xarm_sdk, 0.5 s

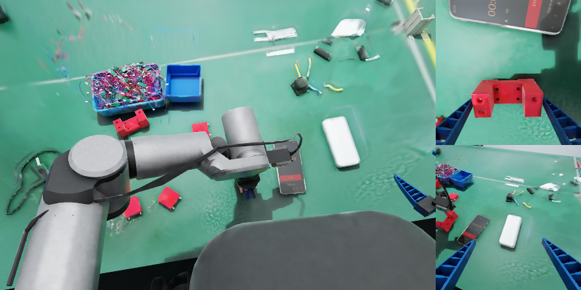R 243 -408 244, 74 33 -58, 40 -92 0, 101. L 309 -59 43, 1 -8 -100, -99 -14 0, 100. Camera 141 25 873, 30 -3 -95, -10 -99 0
right.set_servo_cartesian([243.2, -407.6, 244.3, 180.0, -54.4, 23.6])
right.set_gripper_position(850)
left.set_servo_cartesian([308.8, -59.0, 43.4, -180.0, -4.9, -81.7])
left.set_gripper_position(843)

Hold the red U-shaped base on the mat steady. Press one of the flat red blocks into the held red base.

right.set_servo_cartesian([243.8, -407.3, 244.3, 180.1, -54.4, 23.7])
left.set_servo_cartesian([327.9, -39.5, 100.7, -179.9, -2.2, -106.4])
left.set_gripper_position(850)
